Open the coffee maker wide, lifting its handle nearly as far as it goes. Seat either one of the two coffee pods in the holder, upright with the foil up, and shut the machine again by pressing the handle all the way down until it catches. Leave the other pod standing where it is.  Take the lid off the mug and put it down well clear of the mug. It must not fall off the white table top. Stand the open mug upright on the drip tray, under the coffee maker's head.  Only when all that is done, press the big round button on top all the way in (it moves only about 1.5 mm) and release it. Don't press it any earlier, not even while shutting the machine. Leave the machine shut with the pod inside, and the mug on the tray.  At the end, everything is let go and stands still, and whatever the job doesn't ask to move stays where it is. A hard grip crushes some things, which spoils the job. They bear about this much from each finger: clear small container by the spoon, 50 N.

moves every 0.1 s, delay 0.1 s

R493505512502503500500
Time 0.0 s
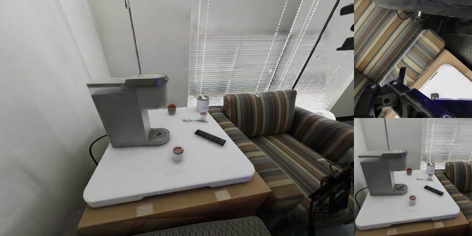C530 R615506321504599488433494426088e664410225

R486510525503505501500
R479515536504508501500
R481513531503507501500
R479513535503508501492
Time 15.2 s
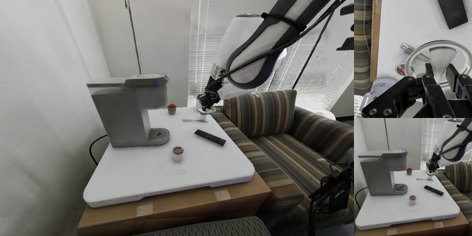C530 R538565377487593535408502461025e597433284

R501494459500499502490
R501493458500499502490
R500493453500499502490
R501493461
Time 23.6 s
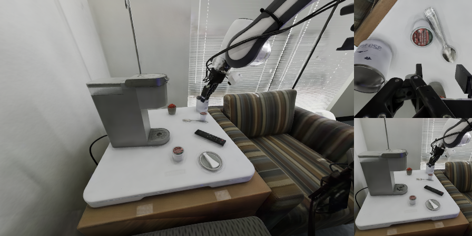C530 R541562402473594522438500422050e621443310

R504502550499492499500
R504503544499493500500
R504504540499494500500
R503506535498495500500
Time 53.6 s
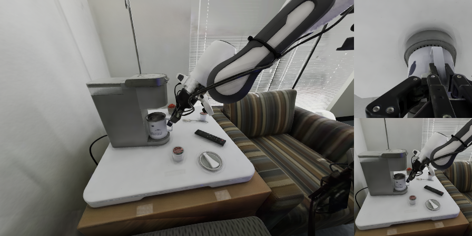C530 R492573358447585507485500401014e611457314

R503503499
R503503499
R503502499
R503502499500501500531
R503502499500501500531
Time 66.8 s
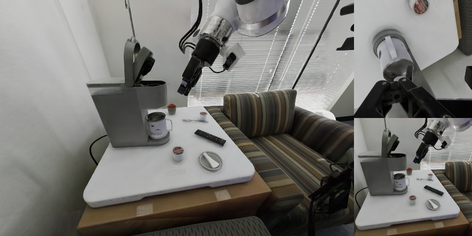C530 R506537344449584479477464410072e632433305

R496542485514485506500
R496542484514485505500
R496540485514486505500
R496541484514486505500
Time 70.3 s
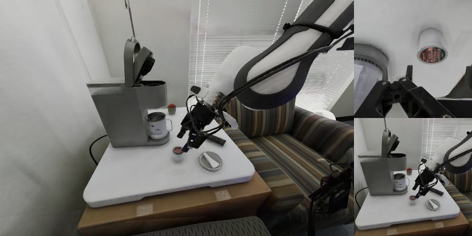C530 R504579328447584489520500402072e619452315

R489519503
R490516504
R491514504
R492513504
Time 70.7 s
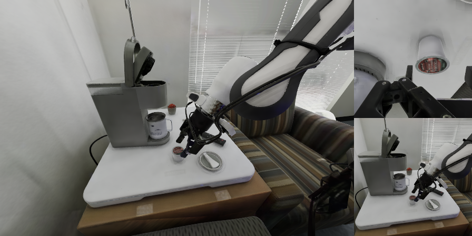C530 R503584328447584489520499402072e617456316

R492513504
R492513504
R493511504
R493508504
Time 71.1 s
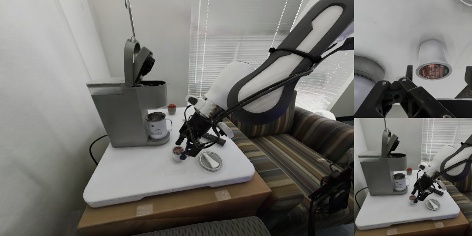C530 R502587328447584489520499402072e616458316

R494505504
R495503504
R495503504
R495503504
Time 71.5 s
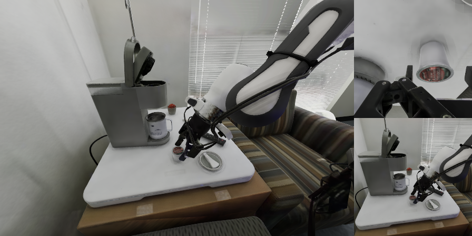C530 R502588328446584489520499402072e615459316

R496503503
R497502502
R499502500
hold
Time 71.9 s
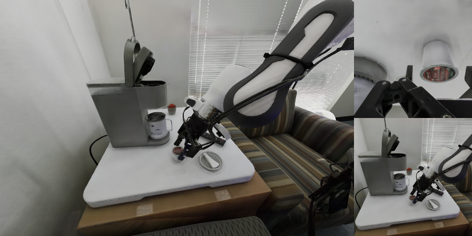C530 R500588329446583489520500402072e614460316

hold
hold
hold
hold
R501499500500500499460
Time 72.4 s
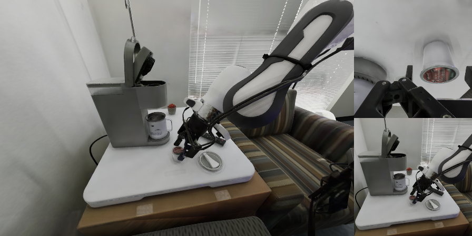C530 R500589329446583489520500402072e614461317

R501499500500500499460
R501499500500500499460
R501499500500500499460
R501499500500500499460
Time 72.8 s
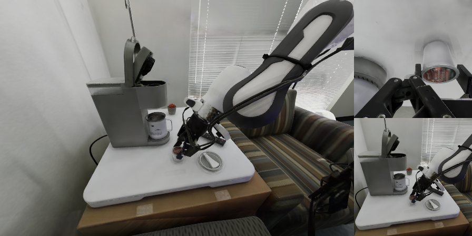C530 R500588329446583489520500402050e614461317

R501499500500500499460
R501499500500500499460
R502499500500500499460
hold
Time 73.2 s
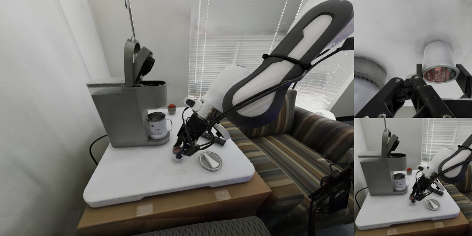C530 R500588329446584489520500402049e614461316

hold
hold
hold
R501477501
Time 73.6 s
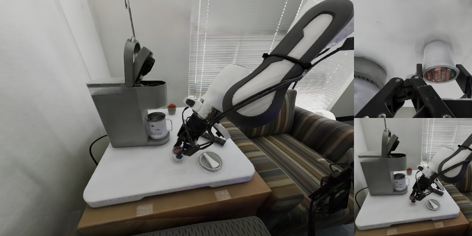C530 R500588329447584489520500402049e614460316

R501454502
R503435508499502502490
R508423512498503504490
R514422516498504504490
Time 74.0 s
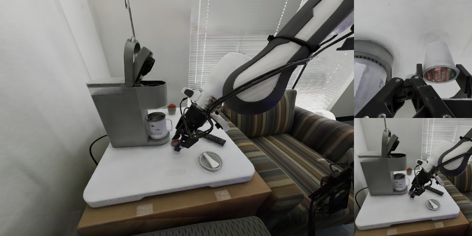C530 R499578332446583490520501402049e617454315

R517425518498505505490
R517427518498505505490
R514427517497504505490
R513427517497504506490
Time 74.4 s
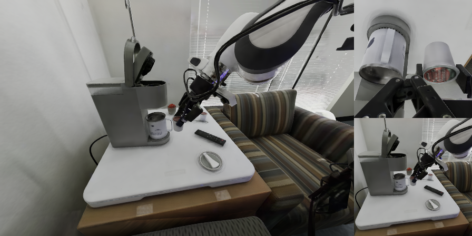C530 R501558339442581492516502401049e627444313

R511426519498504506490
R510425521498505506490
R509425522498505506490
R497430527498505508490
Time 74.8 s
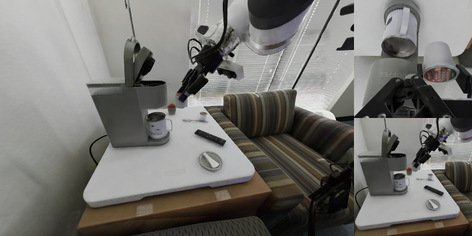C530 R504535346438578493512501401049e638436309

R484436534499506510490
R475454532498505511490
R472470527498504510490
R473482521497503509490
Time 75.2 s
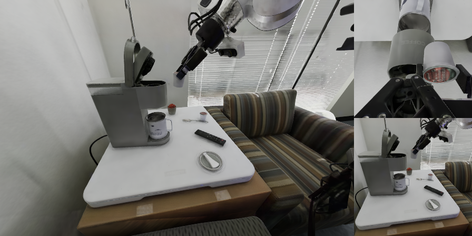C530 R502520353433575497507502400049e641433306

R474489518497503509490
R478492518497503508490
R481492518497503508490
R483492518497504508490
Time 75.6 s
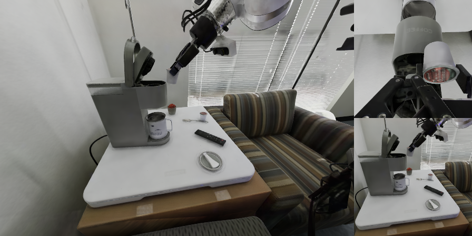C530 R497518356431572497507502400049e639435308

R484491518498504508490
R484492518498504507490
R484491518499504507490
R486491516499504507490
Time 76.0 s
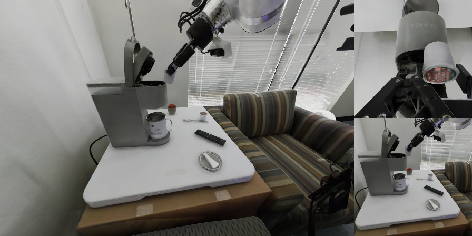C530 R494518357430571496506501400049e637438310

R489492515499503507490
R492492514498503506490
R494493514499503506490
R494493513499503505490
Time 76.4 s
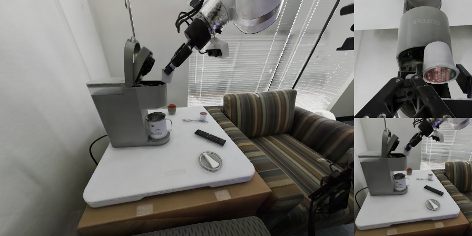C530 R492518358429570497505501400049e636439311

R494493512499503505490
R495494510499502505490
R496496507499501504490
R497497503
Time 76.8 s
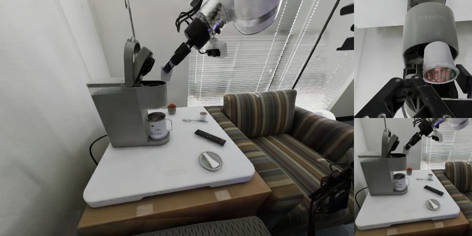C530 R492516361427568498502500400049e636440311

R498498500
R499497498
R500497498
R501498498
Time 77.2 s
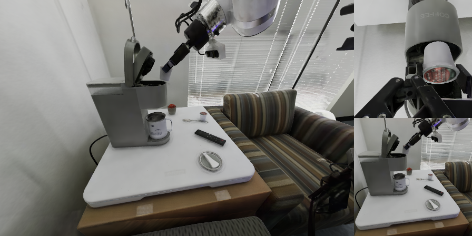C530 R491516361425566498502499400049e637441312

R502499499
R503500500
R503501500
R503501500
R502501499
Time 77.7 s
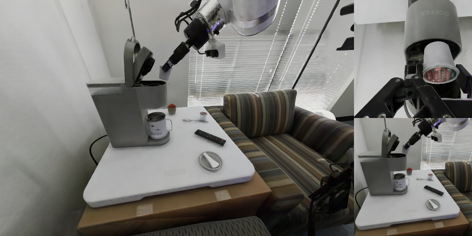C530 R490516361425566498503500400049e637441312

R502501499
R502501498
R502501498
R493503498
R485505498
R477507498
R471509500
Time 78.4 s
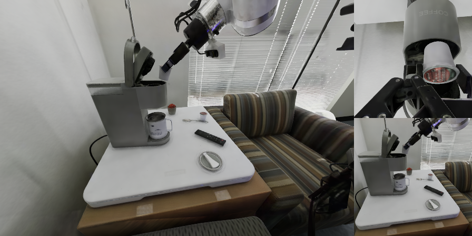C530 R490516361425566497503500400049e636441312

R471512503
R474514505500502499490
R479516507500502498490
R484517508500503498490
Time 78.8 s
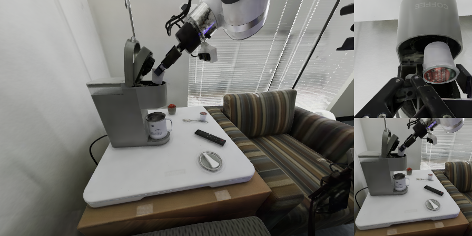C530 R483519359426567496505500400049e630443313

R487517508500503496490
R489516508500503494490
R491516507500503493490
R494514505500502494490
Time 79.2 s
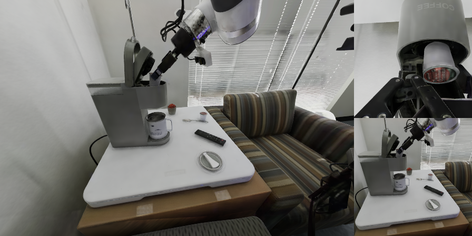C530 R480522359427568497505500400049e626445313

R496512505500502493490
R497511505500502493490
R497512505500502492490
R496511504500502491490
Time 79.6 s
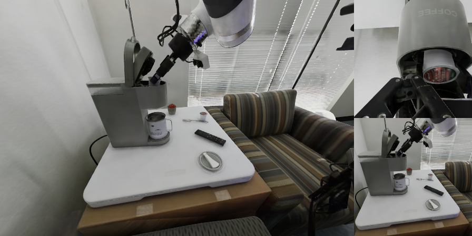C530 R479526360429571497505500400048e623446312

R497508504500502493490
R498504503501502494490
R499502502501502495490
R500502502501502495490
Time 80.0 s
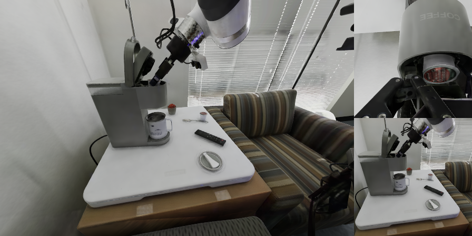C530 R479528360431572497504499400048e621446312

R500502502501502495490
R500502502501502495490
R500501502501502496490
R501500502500501497490
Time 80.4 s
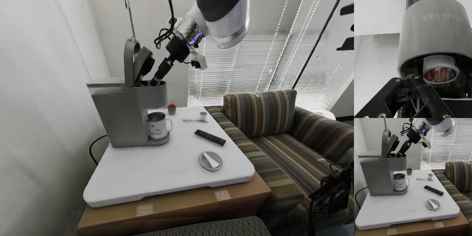C530 R478528360432574497504500400048e620446312

hold
R501500502
R501501501
R501502500
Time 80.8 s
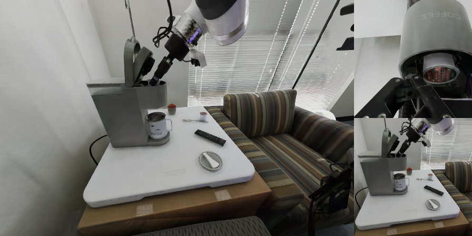C530 R478528361435576498503500400048e619445310

hold
hold
hold
R500501499500500501514
R499501499500500501512
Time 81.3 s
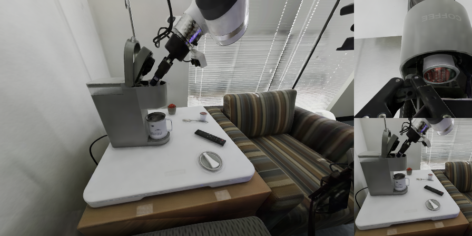C530 R479528361435576498503500400048e619445310

R499501499500500501512
R500501499500500501506
hold
hold
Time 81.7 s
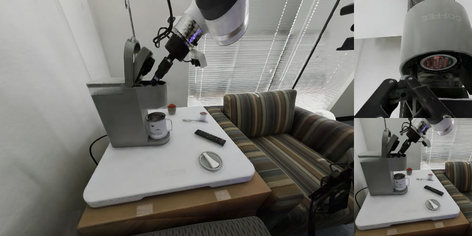C530 R479528361435576498503500400061e619445310

hold
hold
hold
hold
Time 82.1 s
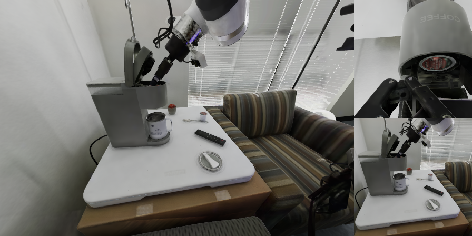C530 R479528361435576498503500400061e619445311

hold
R514481500500500499500
R529463500500499497500
R536444500500499494488
